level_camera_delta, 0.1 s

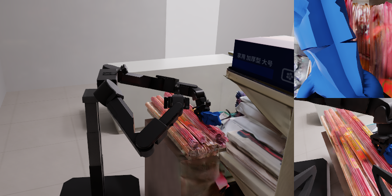R 174 592 1503, 5 49 87, 100 1 -7, 99. L 371 738 1614, 18 87 -47, -93 0 -36, 39. Base. Camera 516, 0 34 94, 100 0 0

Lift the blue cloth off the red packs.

R500500500500500500500 L501499501500500500461 B500500500
